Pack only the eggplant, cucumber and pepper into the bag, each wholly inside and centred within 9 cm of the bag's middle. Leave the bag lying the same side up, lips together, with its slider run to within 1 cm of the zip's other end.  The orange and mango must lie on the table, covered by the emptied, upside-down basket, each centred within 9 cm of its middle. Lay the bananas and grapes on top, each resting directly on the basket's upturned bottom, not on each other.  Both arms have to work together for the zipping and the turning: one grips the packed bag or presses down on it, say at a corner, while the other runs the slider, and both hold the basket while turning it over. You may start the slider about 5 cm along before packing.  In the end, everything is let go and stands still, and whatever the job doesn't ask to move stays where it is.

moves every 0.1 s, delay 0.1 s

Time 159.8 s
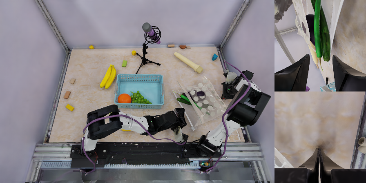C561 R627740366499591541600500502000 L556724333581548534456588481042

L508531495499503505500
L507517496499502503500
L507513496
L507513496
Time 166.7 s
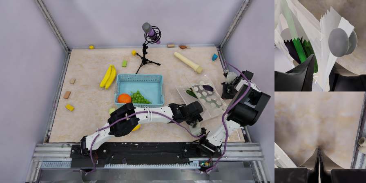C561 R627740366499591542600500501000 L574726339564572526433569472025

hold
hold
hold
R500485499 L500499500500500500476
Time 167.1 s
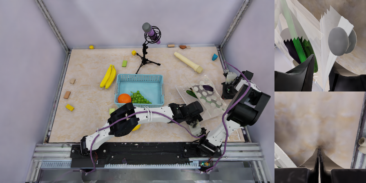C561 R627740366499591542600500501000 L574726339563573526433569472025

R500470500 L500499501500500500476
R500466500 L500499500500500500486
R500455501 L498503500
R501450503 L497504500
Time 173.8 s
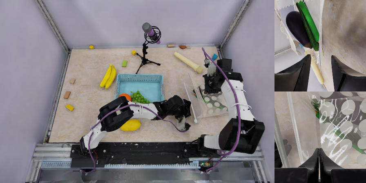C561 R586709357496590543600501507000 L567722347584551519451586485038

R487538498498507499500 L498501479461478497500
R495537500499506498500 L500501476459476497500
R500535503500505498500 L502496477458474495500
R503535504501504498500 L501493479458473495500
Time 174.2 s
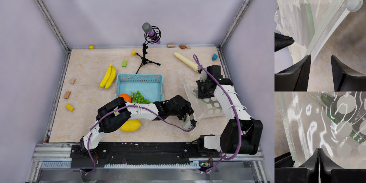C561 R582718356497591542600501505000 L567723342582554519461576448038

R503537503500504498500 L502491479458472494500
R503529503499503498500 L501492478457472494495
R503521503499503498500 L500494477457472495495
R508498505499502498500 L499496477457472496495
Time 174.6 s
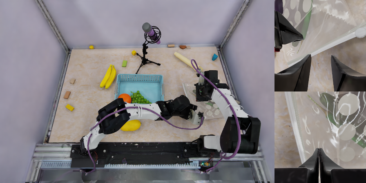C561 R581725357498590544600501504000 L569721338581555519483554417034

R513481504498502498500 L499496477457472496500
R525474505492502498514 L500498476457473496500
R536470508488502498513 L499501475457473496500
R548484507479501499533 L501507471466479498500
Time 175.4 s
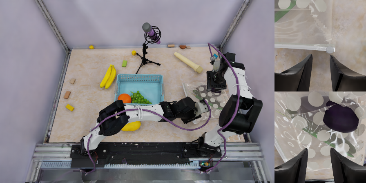C561 R604714367501597523600499498056 L571719325580558518520503402032

R519523484481496501500 L501523485495497503500
R505531479486496501500 L498521496496497503500
R502535482489497500500 L498518499497497503500
R503542485491498500500 L498516499498497503500
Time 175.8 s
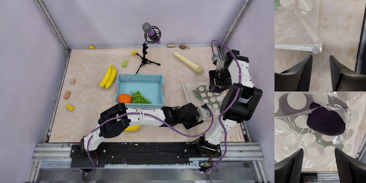C561 R608719365499599513600501501056 L572721321580558517520501402032

R504545490493499499500 L498517499498498503500
R505536493494500499500 L498516499498498503500
R505531493494500499500 L497512500498499503500
R505531493493500500500 L499505499
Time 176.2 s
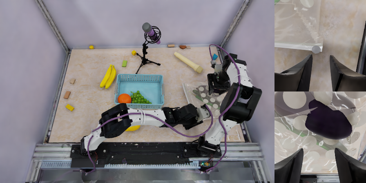C561 R607722364500599513600500502056 L572725321578560518522500402032

R505531493493500500500
R505531493493500500500 L500498499
R505531493493500500500 L499498500
R505531493493500500500 L499498500
R505531493493500500500 L499498500
R505531493493500500500 L500498499
R505531493493500500500 L500498499
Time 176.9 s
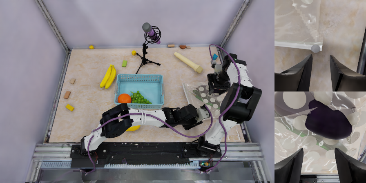C561 R607722364500599513600500502056 L571726321578561517522499403032

R505531493493500500500 L500497499
R505531493493500500500 L501497500
R505531493493500500500 L501496500
R505531493493500500500 L502496500
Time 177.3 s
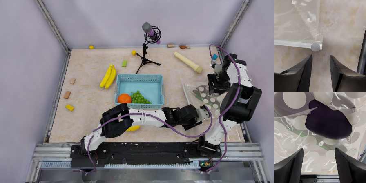C561 R607722364500599513600500502056 L571726321577561517522499403032

R505531493493500500500 L502496500
R505531493493500500500 L502496500
R505531493493500500500 L502496501
R505531493493500500500 L501497500
R505531493493500500500 L501497500
R505531493493500500500
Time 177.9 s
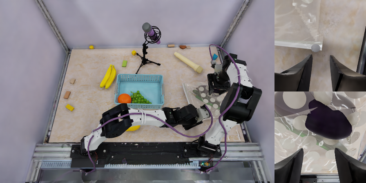C561 R607722364500599513600500502056 L571726321577561517522499403032

R505531493493500500500
R505531493493500500500 L498507503500502499500
R505531493493500500500 L496516506500504499500
R505531493493500500500 L495524507500506499500
R505531493493500500500 L492531510501506500500
R505531493493500500500 L498529509501505500500
R505531493493500500500 L505527505501505500500
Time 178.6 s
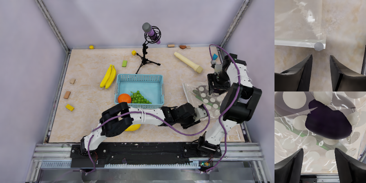C561 R607722364500599513600500502056 L570729324578560515519499402032

R505531493493500500500 L511524502500504500500
R505531493493500500500 L515519501
R505531493493500500500 L514509502
R505531493493500500500 L509504502
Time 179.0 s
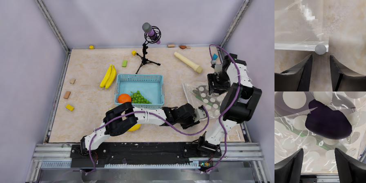C561 R607722364500599513600500502056 L573735324578561513517499401032

R505531493493500500500 L504505500501501499490
R505531493493500500500 L502507500501501500490
R505531493493500499500 L502507500501501500493
R505531493493500500500 L502507501
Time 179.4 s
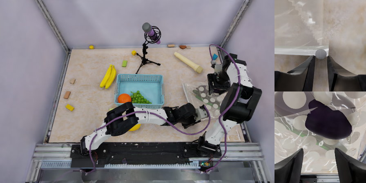C561 R608722364500599513600500502056 L573734324579561513516499401022

R505531493493500500500 L502506500
R505531493493500500500 L502505500
R505531493493500500500 L502502500500501499492
R505531493493500500500 L502499500500500499492
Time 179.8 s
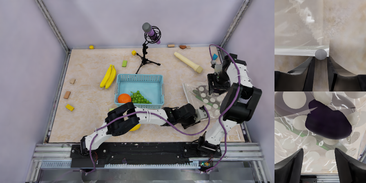C561 R608722364500599513600500502056 L574736325578561512516500401021

R505531493493500500500 L501498500500500499494
R505531493493500500500
R505531493493500500500
R505531493493500500500
R505531493493500500500 L500498506
R505531493493500500500 L500498511
R505531493493500500500 L500498519
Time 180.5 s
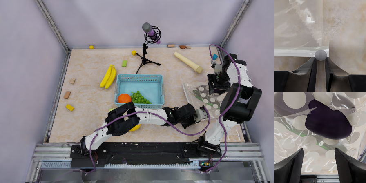C561 R608722364500599513600500502056 L574736325579561512515500401015

R505531493493500500500 L499498526
R505531493493500500500 L498498532
R505531493492500500500 L496498534
R505531493492500500500 L496498535
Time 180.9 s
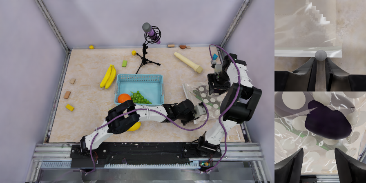C561 R608722364500599513600500502056 L573736332579560511515499401015

R505531493493500500500 L496498534
R505531493492500500500 L496498534
R504530493492500500500 L496498533
R504530493492500500500 L496498532
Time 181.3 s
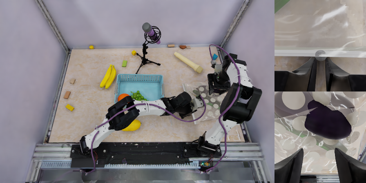C561 R608722364500599513600499502056 L572736342579561512516499401015

R504530493493500500500 L496498532
R504531493493500500500 L496498531
R504531493493500500500 L497498531
R504531493493500500500 L497498531
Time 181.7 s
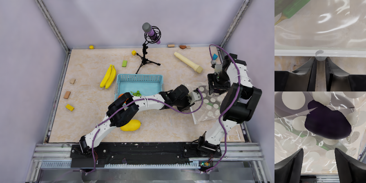C561 R608722364500599513600499502056 L570736351579561512517499401015

R504531493492500500500 L497497530
R504530493492500500500 L497497529
R504531493492500500500 L497497529500500499500
R504530493492500501500 L497497529501499498500
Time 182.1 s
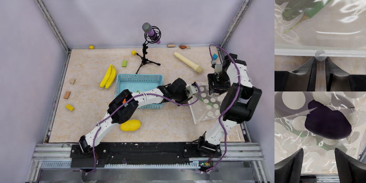C561 R608722364501599513600499502056 L569736361578561513517499402015

R503530493492500501500 L497497529501498498500
R504530493492500501500 L498496529501498497500
R504530493492500500500 L498496530501497497500
R504530493492500500500 L498496530501497497500
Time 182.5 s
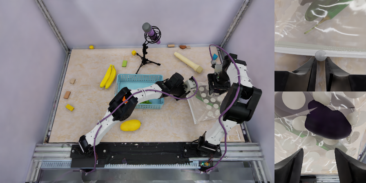C561 R608722364501599513600499502056 L568736370579559516520499402015

R504530492492500500500 L498496530501497497500
R504531493492500501500 L498495528501497497500
R504530493492500501500 L499495525501498497500
R504530493492500501500 L500496519
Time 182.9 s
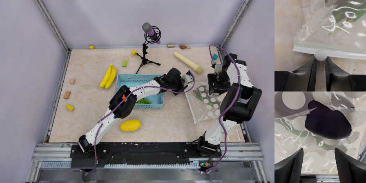C561 R608722364501599513600499502056 L566736380580557520525499403015

R504530493492500500500 L501496515500499498500
R504530493492500500500 L501495512
R504530492492500500500 L500495510
R504531492492500501500 L500496508500499499500
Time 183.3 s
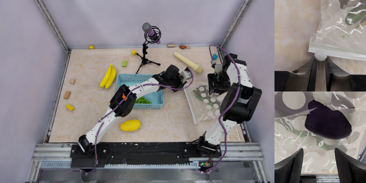C561 R608722365501599513600499501056 L566736384580557521526499403015

R503531492492500501500 L500496508
R503530492492500501500 L499495509
R504530492492500501500 L499495512501499498500
R503530492492500501500 L499495512
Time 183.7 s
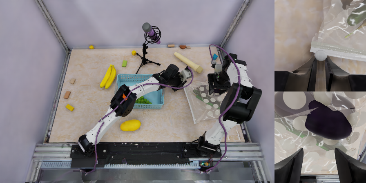C561 R608722365501599514600499501056 L566736386580556521526498403015

R503530492492500501500 L499495511
R503530492492500501500 L499495509
R503530492492500501500 L499495508
R503530491492499501500 L499495507
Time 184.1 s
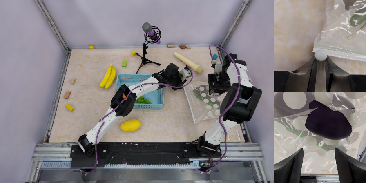C561 R608722365501599514600499501056 L566736387580556520526498403015

R503530492492499501500 L498495507
R503530492492500501500 L499495507
R503531491492500501500 L498495507
R503530491492500501500 L499495506
R503530491492500501500 L499495506
R503530491492500501500 L499495506
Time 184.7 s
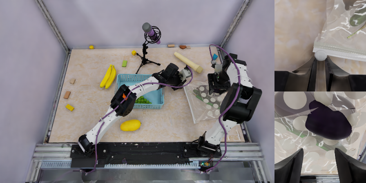C561 R608722365501599514600499501056 L566736387581556520526498403015

R503531491492500501500 L499496506
R503531491492499501500 L499495505
R503531491492500501500 L499496504
R503530491492500501500 L499496504
R503531491492499501500 L499496504
R503531491492500501500 L499496504
R503531491492500501500 L499496504
R503531491492500501500 L499496503
R503531491492500501500 L499496503
R503531491492500501500 L499496503
R503530491492500501500 L499496503
R503531491492500501500 L499496503
R503530491492500501500 L499496503
R503531491492500501500 L499496503
R503530491492500501500 L499496503
R503530491492500501500 L499497503
R503531491491500501500 L499497503
R503531491491500501500 L499497502501499499511
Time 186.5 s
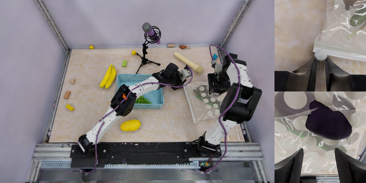C561 R608722365501599514600499501056 L566736387581555520526498403015

R503530491492500501500 L499497502501499499511
R503531491492500501500 L500497501500499500508
R503530491491500501500 L501498497
R503531490491500501500 L502499496
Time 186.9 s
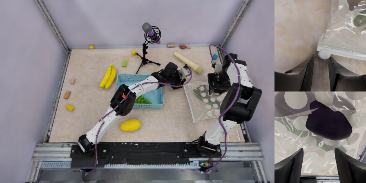C561 R608722365501599514600499501056 L565735389581555522527499404027

R503530490491499501500 L501499496
R503530490491499501500 L493489494
R503530490491500501500 L485479493
R503512490491500501500 L476460487
R503493490491500501500 L473444480
R498477489492499501500 L476439467497504500500
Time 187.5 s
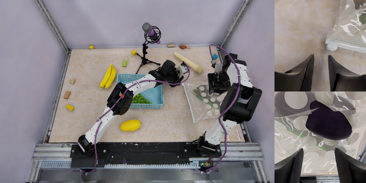C561 R608722365501599514600499501056 L558724393580553529533502406027

R493463489493498502500 L479446456495506501500
R474463485498493506508 L476473454482498507506
R455466479501489511508 L471500455468489513506
R436469476505485515514 L467522457457480517511
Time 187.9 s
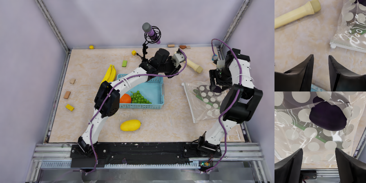C561 R605711365498599516600501504064 L551697390581547535538503407032

R427473474507483517509 L463531456451473518507
R425480473506483518513 L457533455450469518511
R426484475505483519508 L453535454450465518507
R426485478506484519513 L450535454451462519510
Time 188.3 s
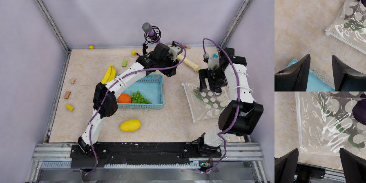C561 R584701360481594527596513524079 L541694386567564538563479425044

R427485479506485519508 L450532454453460519506
R448491484503491515506 L450533453456459519510
R470497492500496510500 L449541453457458520507
R488505498497500506500 L446554452458456522511
